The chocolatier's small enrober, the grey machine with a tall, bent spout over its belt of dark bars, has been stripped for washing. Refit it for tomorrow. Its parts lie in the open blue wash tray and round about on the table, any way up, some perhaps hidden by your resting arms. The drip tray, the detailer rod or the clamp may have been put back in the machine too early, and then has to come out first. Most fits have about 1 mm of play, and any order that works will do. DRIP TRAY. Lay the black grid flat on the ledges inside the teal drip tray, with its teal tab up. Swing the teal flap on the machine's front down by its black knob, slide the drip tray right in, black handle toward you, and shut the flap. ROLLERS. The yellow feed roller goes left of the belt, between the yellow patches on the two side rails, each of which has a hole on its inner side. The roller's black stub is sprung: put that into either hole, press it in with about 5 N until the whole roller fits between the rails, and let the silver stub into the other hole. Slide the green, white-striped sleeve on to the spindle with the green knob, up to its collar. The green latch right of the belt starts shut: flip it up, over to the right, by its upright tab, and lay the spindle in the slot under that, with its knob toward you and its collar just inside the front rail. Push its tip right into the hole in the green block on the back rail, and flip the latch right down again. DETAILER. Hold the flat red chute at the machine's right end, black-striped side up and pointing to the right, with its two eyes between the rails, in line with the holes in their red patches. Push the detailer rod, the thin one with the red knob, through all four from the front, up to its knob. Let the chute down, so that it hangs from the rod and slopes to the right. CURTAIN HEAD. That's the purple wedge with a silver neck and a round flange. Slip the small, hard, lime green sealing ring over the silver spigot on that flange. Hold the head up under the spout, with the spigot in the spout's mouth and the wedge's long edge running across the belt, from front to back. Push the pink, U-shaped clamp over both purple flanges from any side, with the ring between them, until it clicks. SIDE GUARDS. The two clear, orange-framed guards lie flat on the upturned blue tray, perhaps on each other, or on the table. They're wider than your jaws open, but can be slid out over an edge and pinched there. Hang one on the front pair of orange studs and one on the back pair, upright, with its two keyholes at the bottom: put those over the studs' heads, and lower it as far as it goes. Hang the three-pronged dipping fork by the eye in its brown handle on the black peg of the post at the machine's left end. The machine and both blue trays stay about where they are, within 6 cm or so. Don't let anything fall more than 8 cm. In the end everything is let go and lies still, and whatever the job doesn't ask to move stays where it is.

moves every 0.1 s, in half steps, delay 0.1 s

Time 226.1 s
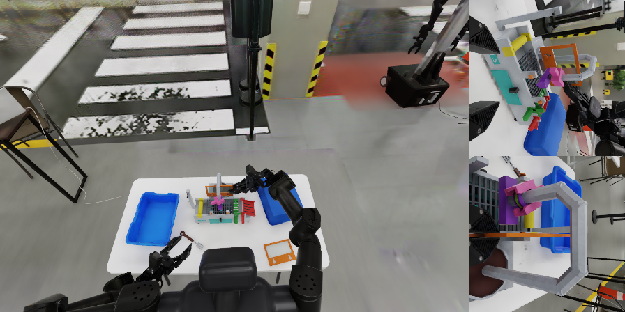C551 R484781412413550497497501600004e563728335 L437776342550531581585502447059e361699251

R502500501
hold
R502504501
R502506501
R502512501
R502516501
R502518501
R502516501
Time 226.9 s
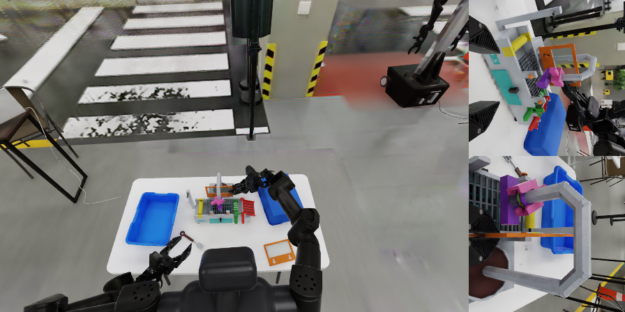C551 R484782412413549497496500600004e562729335 L437776342550531581585502447059e361699251

R500500500500500500497
hold
hold
hold
R500506500
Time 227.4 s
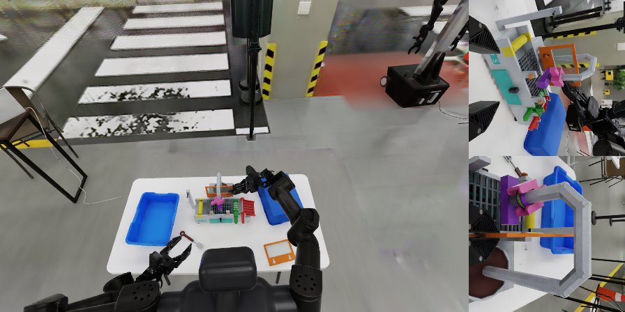C551 R484782412413549497496500600004e561729335 L437776342550531581585502447059e361699251

R500508500
R500508500
R500506500
R500506500
R500506500
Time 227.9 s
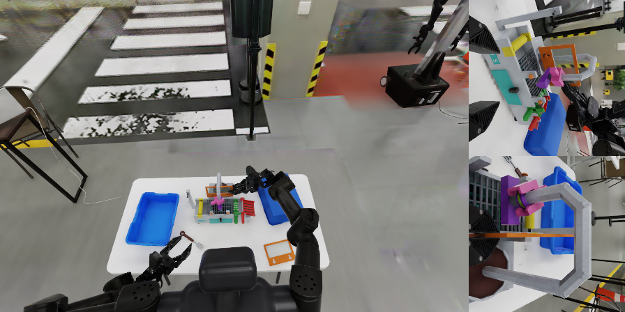C551 R484782412413549496496500600004e561729335 L437776342550531581585502447059e361699251

R500506500
R500506500
R500506500
R500506500
R500506500
R500506500
R502504501
R503500500
R503502500
R503506500
R503508500
R503512500
R502514501
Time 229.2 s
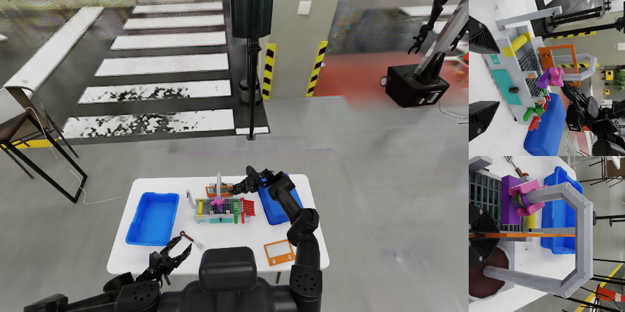C551 R485783412413549497496500600004e561729335 L437776342550531581585502447059e361699251

R502514501
R502510501
hold
hold
hold
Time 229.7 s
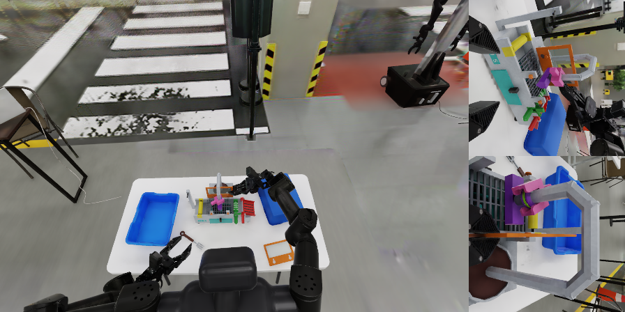C551 R485784412413549496496500600004e559729335 L437776342550531581585502447059e361699251

R503502500498502499514
R503502500498502499514
R501502498500500500511
R498502496500500500505
R498502496
hold
